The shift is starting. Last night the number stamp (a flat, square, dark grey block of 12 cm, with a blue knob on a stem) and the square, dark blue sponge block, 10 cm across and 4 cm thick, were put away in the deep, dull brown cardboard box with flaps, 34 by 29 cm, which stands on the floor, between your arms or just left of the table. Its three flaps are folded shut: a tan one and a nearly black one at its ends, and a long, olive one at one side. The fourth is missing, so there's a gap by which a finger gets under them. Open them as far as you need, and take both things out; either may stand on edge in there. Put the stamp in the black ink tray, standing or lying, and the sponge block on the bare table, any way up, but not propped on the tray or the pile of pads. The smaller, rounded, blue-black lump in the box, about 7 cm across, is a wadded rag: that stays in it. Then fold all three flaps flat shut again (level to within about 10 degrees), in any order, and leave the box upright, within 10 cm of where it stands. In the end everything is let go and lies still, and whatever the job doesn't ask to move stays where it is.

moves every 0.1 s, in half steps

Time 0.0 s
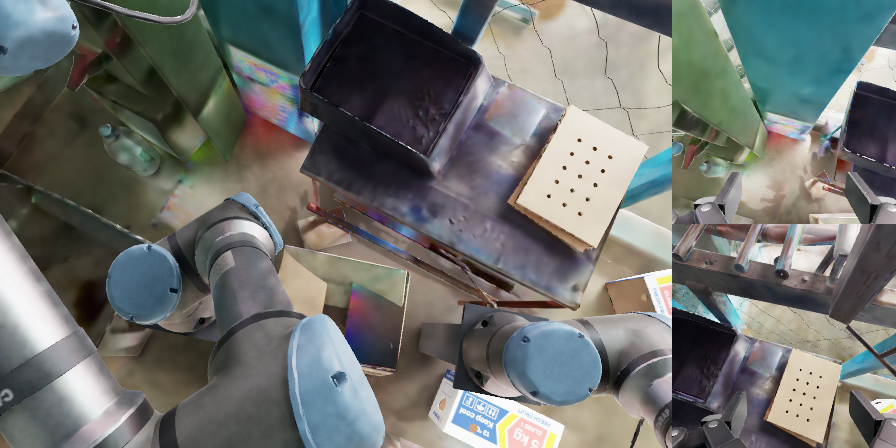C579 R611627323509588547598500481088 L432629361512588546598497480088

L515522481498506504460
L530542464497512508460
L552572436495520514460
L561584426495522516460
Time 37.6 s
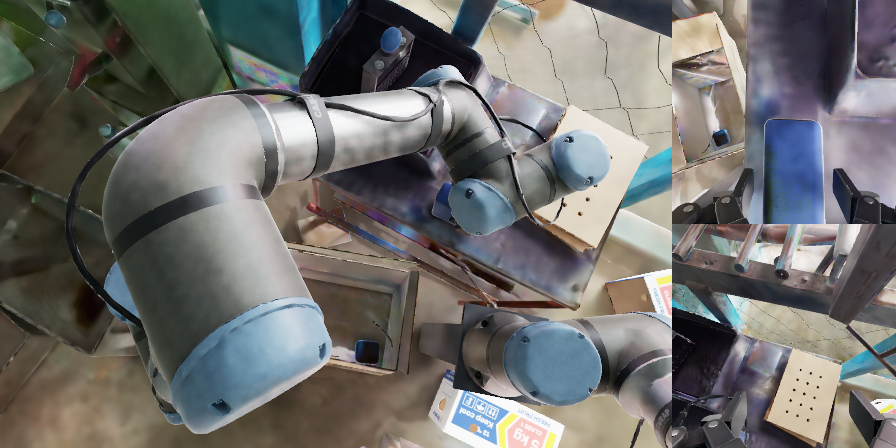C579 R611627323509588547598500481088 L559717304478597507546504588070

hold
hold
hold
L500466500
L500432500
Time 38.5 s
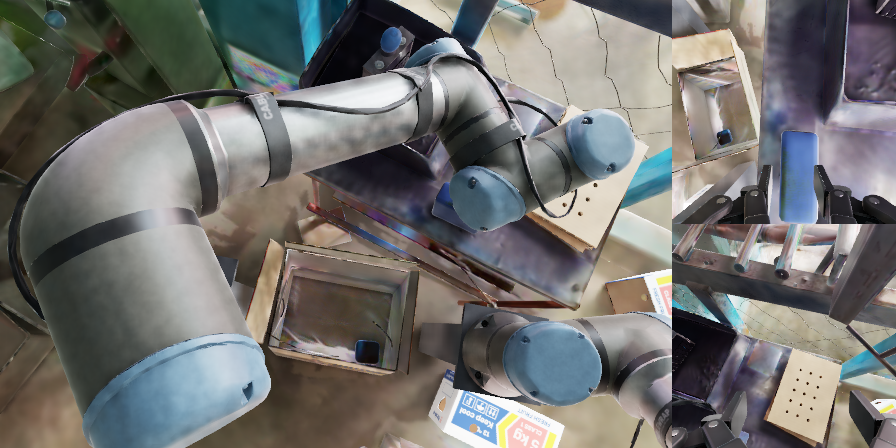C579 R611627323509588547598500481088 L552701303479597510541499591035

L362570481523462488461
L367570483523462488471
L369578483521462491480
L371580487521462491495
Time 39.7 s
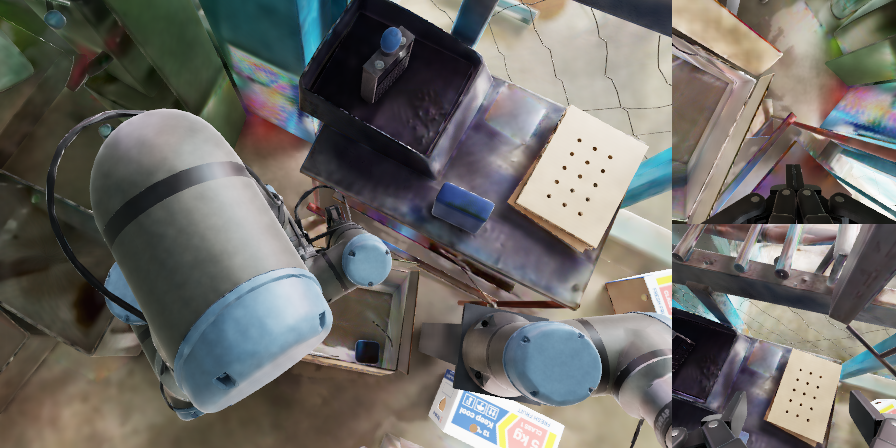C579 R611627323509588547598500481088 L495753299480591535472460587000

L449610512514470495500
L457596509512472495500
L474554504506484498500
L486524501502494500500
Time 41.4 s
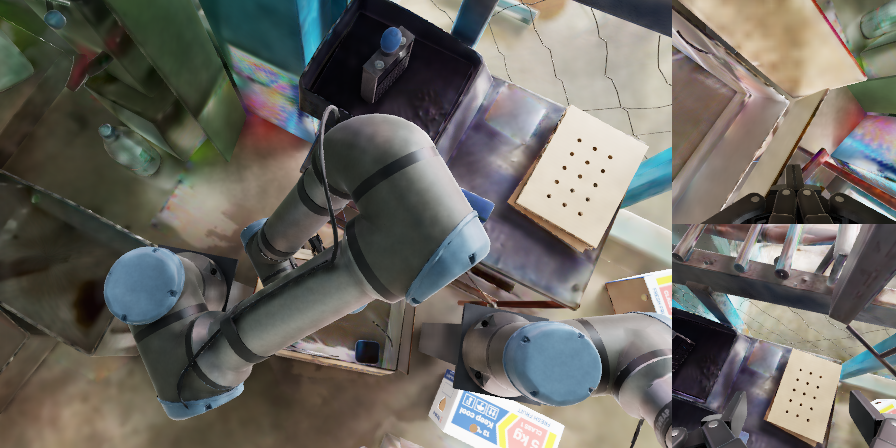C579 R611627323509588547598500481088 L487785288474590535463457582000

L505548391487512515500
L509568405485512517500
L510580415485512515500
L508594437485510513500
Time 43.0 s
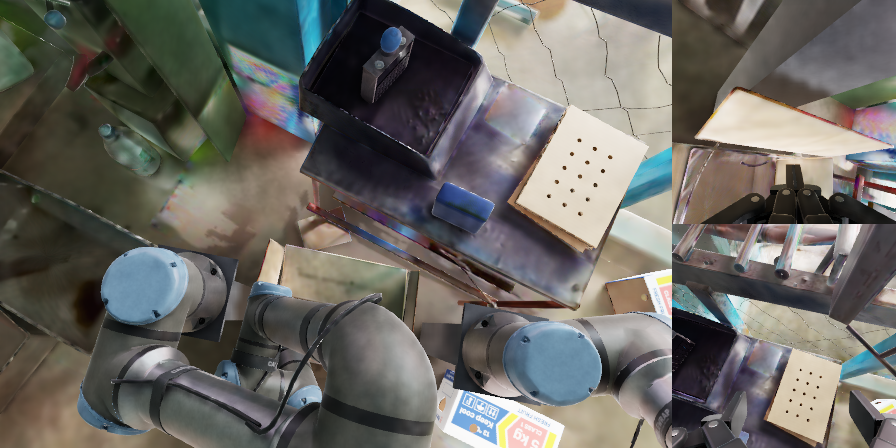C579 R611627323509588547598500481088 L459780252470579554508446584000

L393422453514530505500
L401438461510526503500
L418452468510522501500
L455474483506512500500
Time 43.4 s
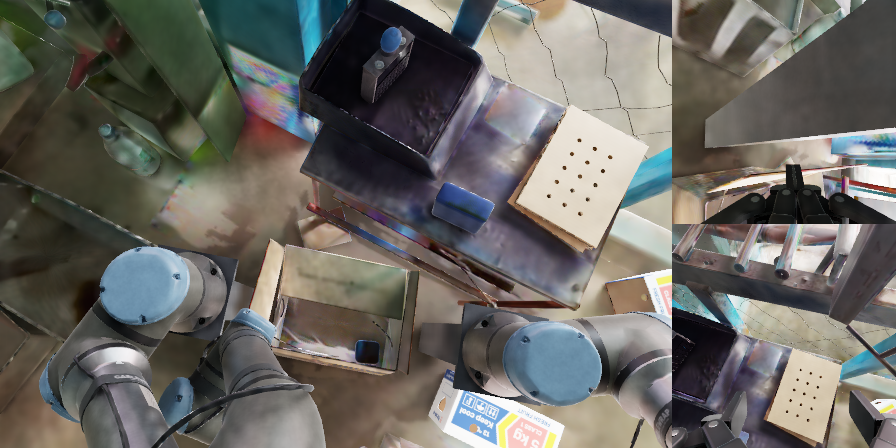C579 R611627323509588547598500481088 L442769245478574564522440577000

L483490491
hold
hold
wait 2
L488528503
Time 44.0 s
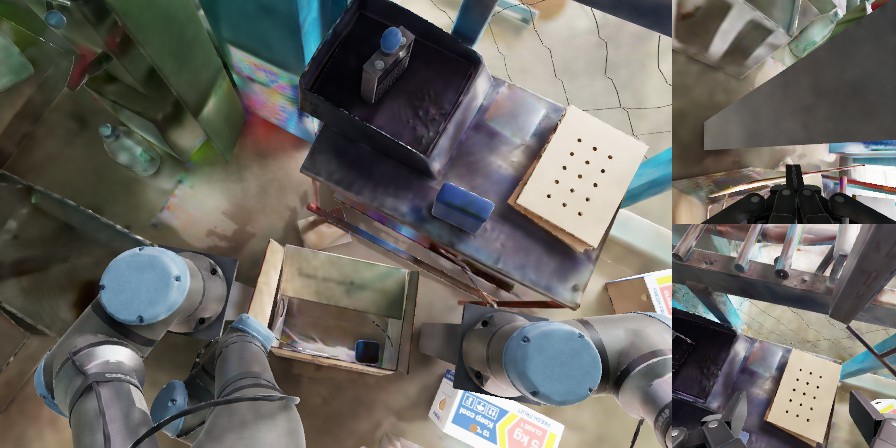C579 R611627323509588547598500481088 L442768244478573564523440576000

L474554506
L470576506
L478576504
L522552496498500500500
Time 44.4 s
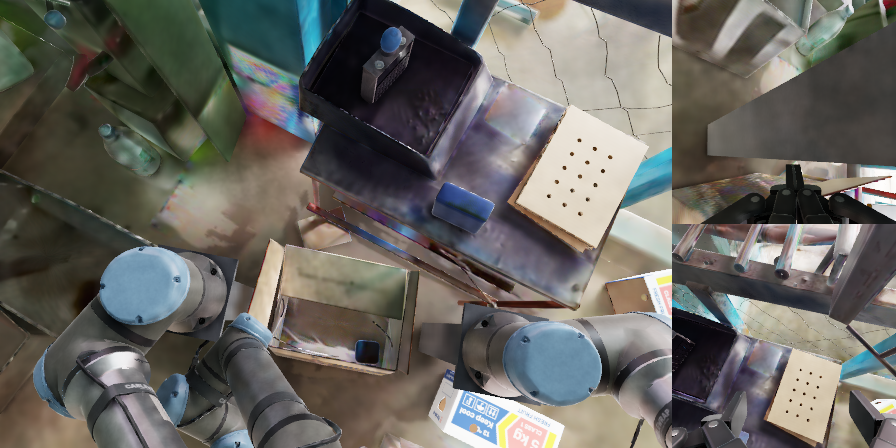C579 R611627323509588547598500481088 L438781245478574564523440577000

L561526490
L603512485492498495500
L615516486487496489500
L620528492481494485500
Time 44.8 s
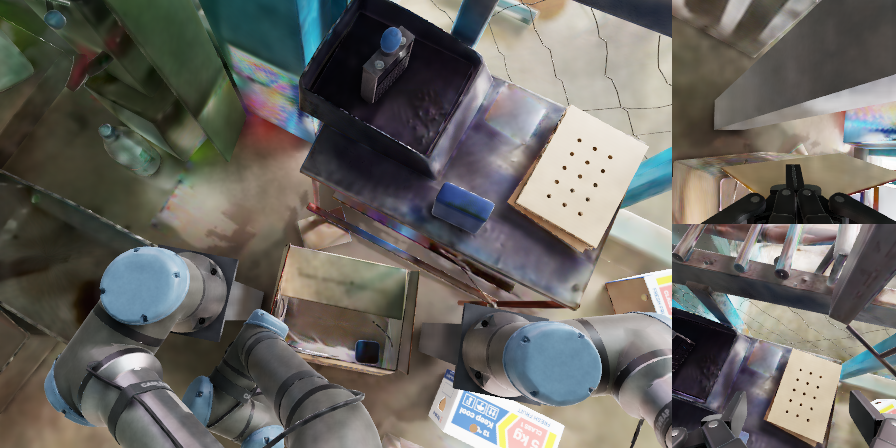C579 R611627323509588547598500481088 L452784243480577561520443579000

L618536496481494485500
L608556501479494483500
L600570501479494483500
L578586501481496487500
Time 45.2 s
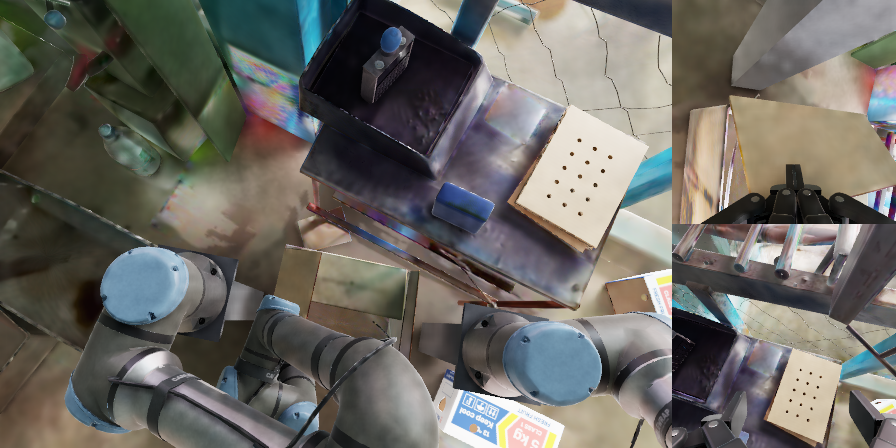C579 R611627323509588547598500481088 L474795243487587548510453588000

L562590500485496491500
L536578500492498495500
L522560498
L532510496494500494500
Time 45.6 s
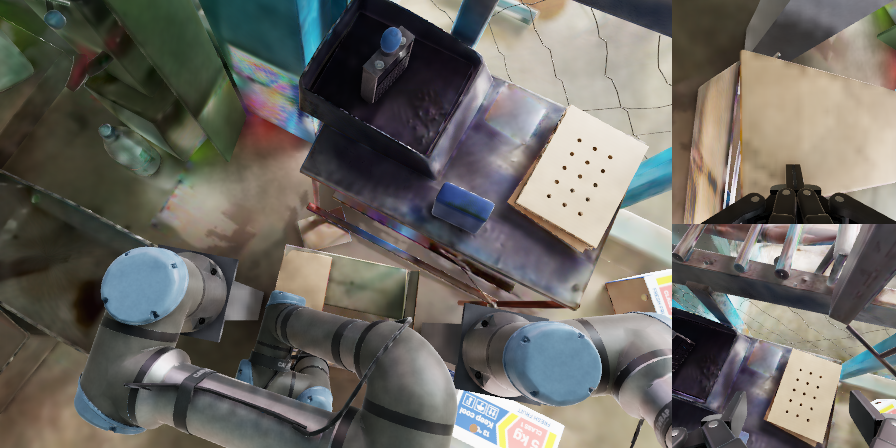C579 R611627323509588547598500481088 L482808242490590543508458590000

L554472494489502489500
L588430490481502481500
L603418487477502480500
L617406486472500476500
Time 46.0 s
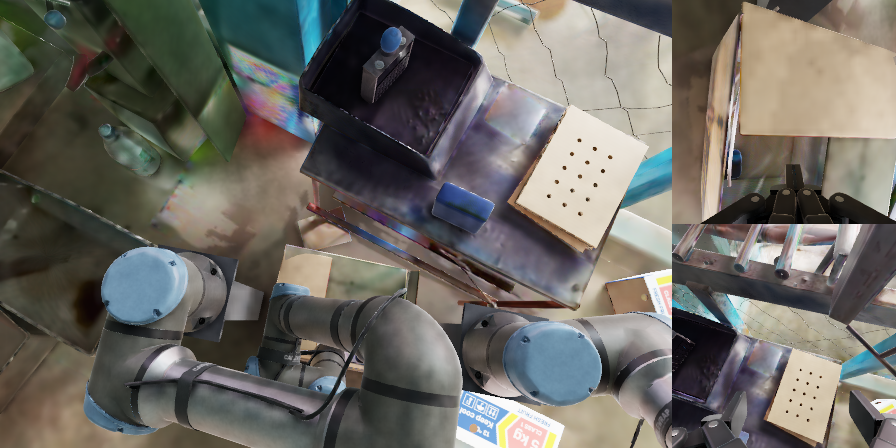C579 R611627323509588547598500481088 L494799241498594534505466594000

L619406486472502476500
L623408485472502476500
L625410485474502476500
L627418485472502476500
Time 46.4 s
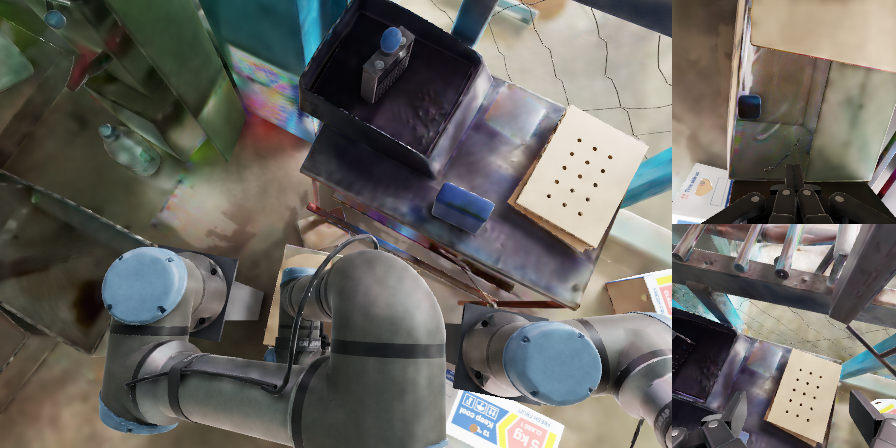C579 R611627323509588547598500481088 L519780238515598515502484599000

L631422483472502474500
L637434483472502474500
L637440483472500474500
L613490486479500481500
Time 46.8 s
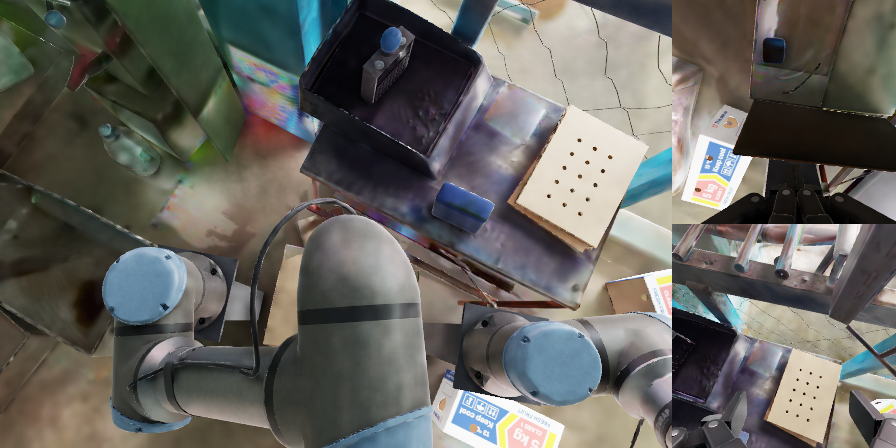C579 R611627323509588547598500481088 L540770235529596500501500600000

L586532490487500487500
L540568493496502496500
L514568497
L466550504
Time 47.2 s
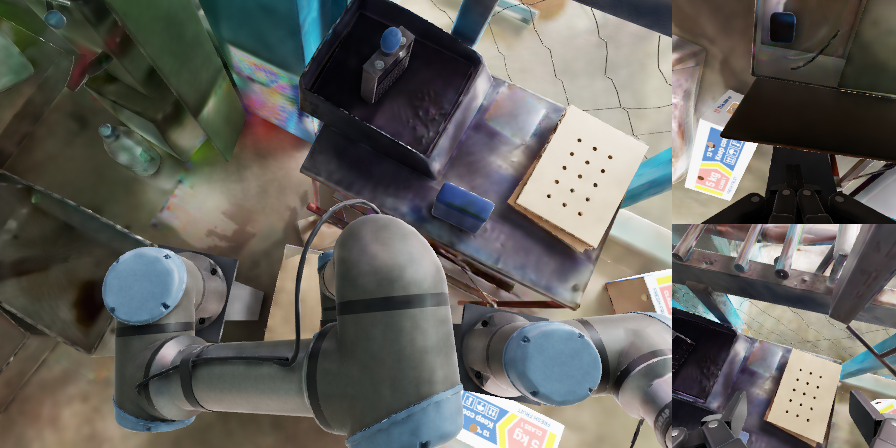C579 R611627323509588547598500481088 L550779234534594494502505600000

L437530510
L401520515504498504500
L393526515507498508500
L389540518511496511500
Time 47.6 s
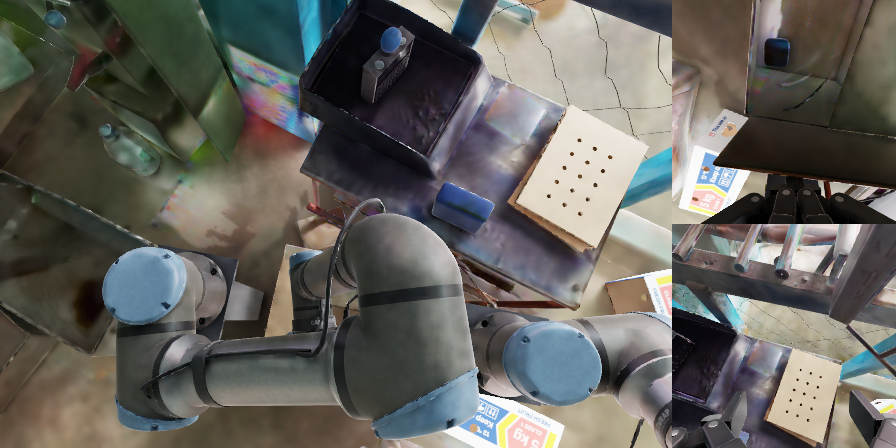C579 R611627323509588547598500481088 L534784236531595497501503600000

L393550515511498511500
L405570515511498511500
L412582510511498511500
L434590509509498509500
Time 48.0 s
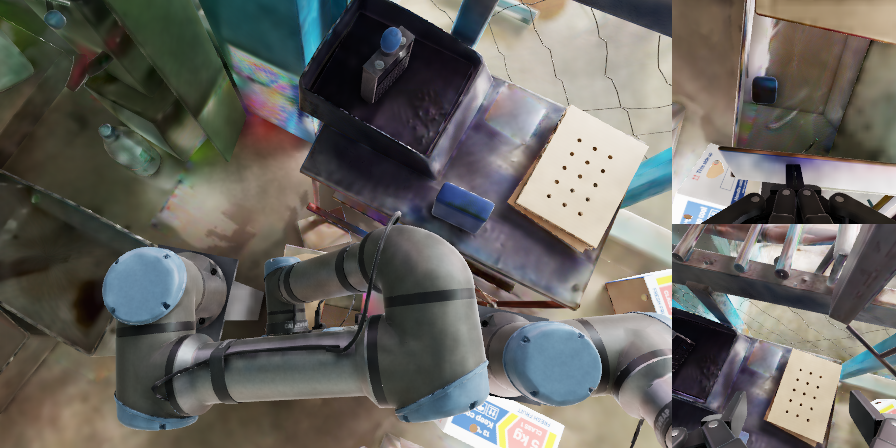C579 R611627323509588547598500481088 L517796239525597504499496600000

L450590505509498507500
L472574504
L482558501
L492528501
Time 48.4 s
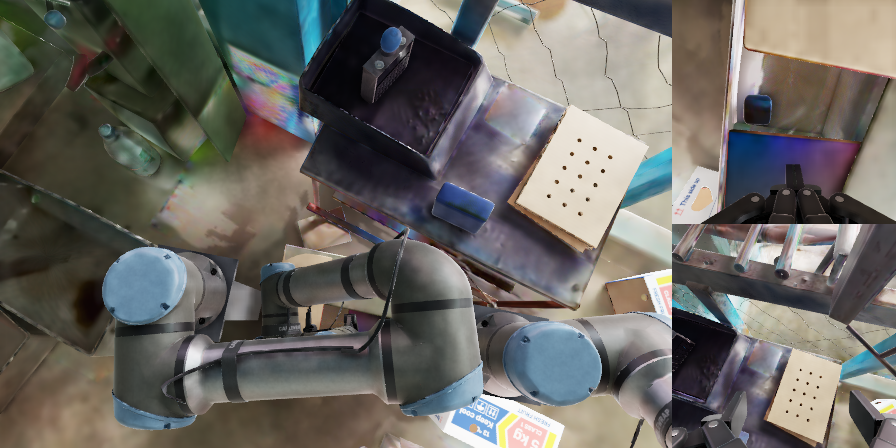C579 R611627323509588547598500481088 L512809240522597507499493600000

L496512500
hold
hold
L502474500498500504540
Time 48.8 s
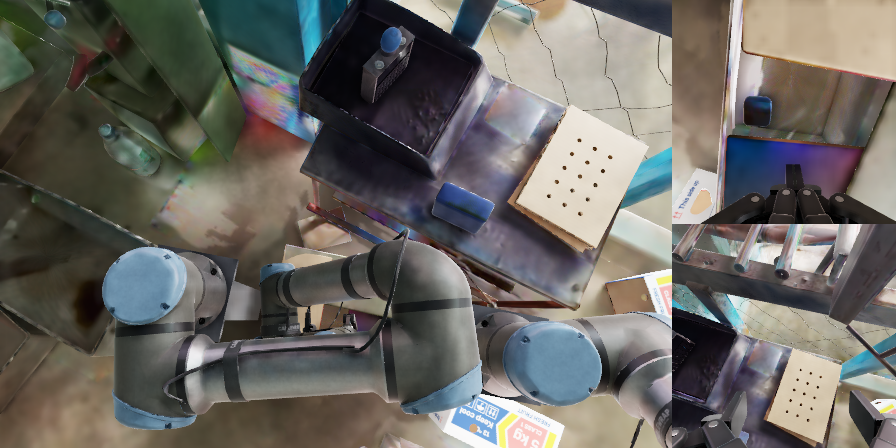C579 R611627323509588547598500481088 L512809240522597507499493600001

L504448500496500506540
L508408501495500510540
L508392501495500512540
L510378501495500514540
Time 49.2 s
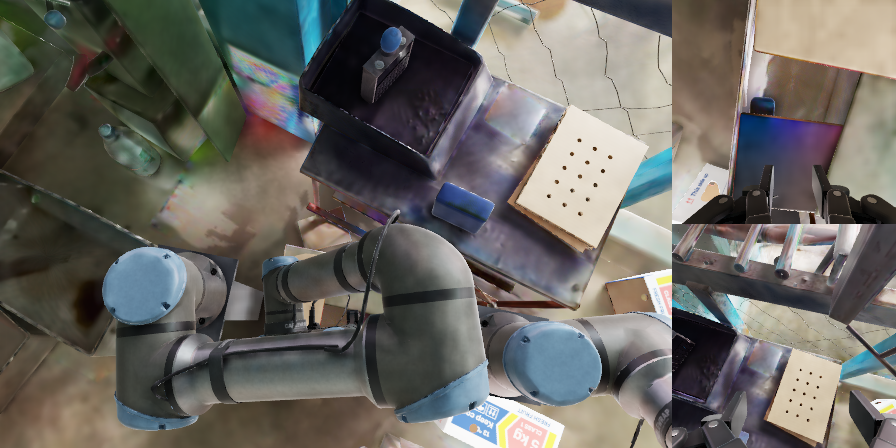C579 R611627323509588547598500481088 L513794240515599504499496600043

L508378501495500514540
L508396501497500512539
L506412502497500510526
L504454500498500506514
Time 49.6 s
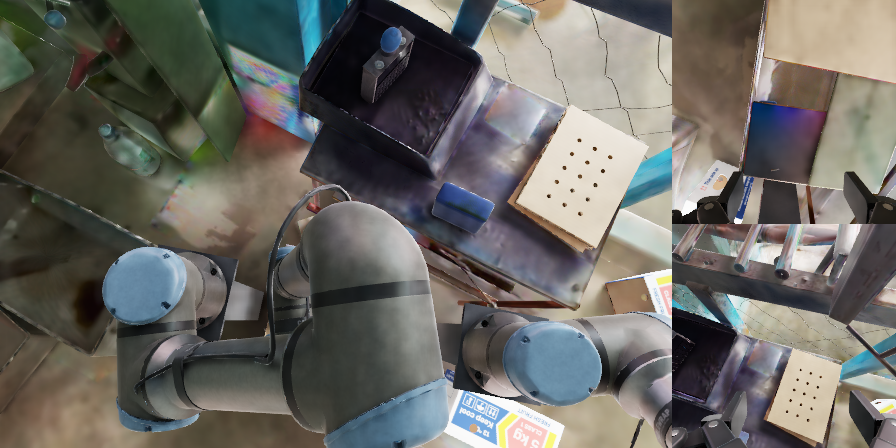C579 R611627323509588547598500481088 L514777240508600502499498600085

L502478500
hold
hold
hold
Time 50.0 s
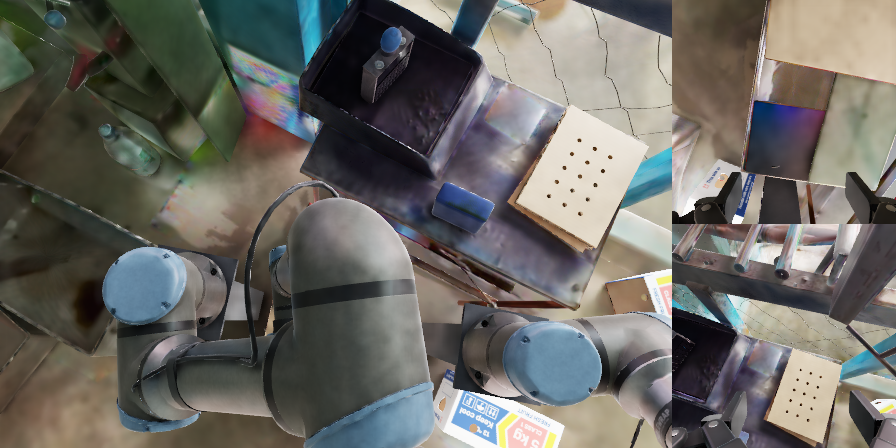C579 R611627323509588547598500481088 L514774240507600501499499600088

hold
hold
hold
hold
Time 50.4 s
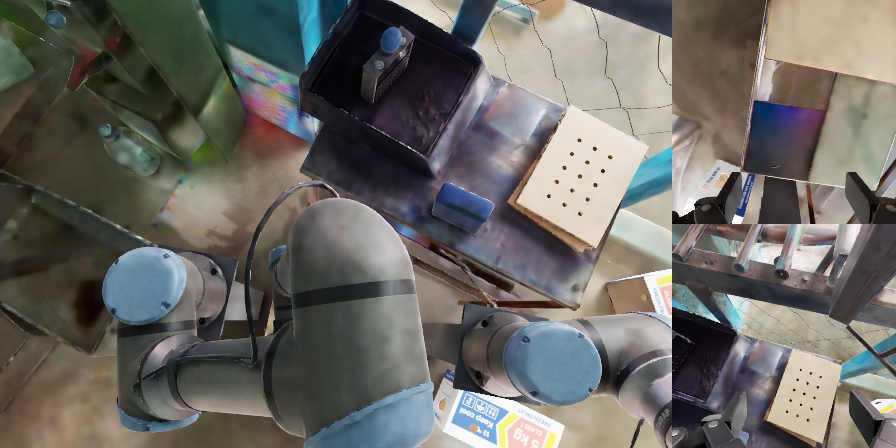C579 R611627323509588547598500481088 L514774240507600501499499600088

hold
hold
hold
hold
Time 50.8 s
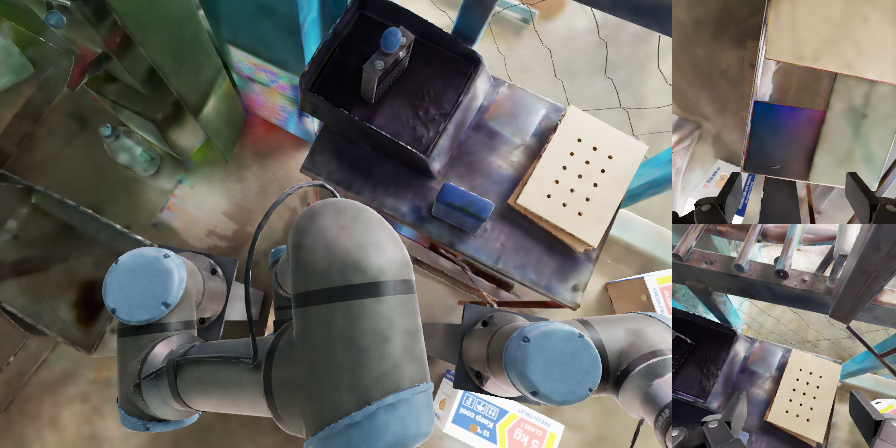C579 R611627323509588547598500481088 L514774240507600501499499600088

hold
hold
hold
hold
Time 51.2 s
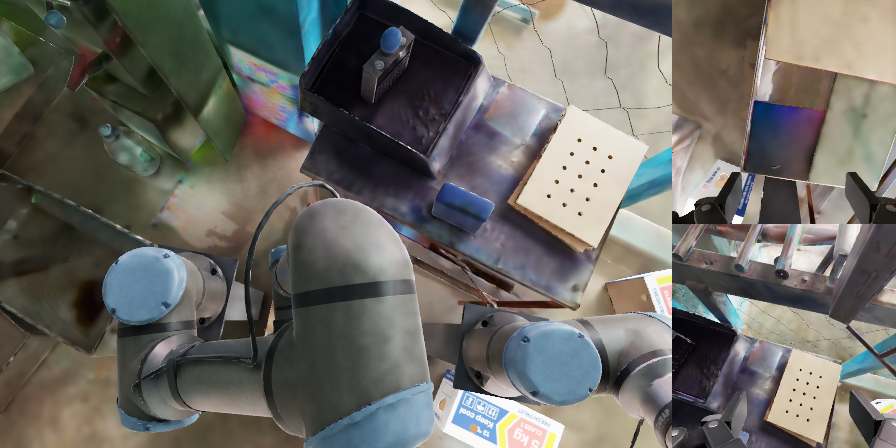C579 R611627323509588547598500481088 L514774240507600501499499600088

done
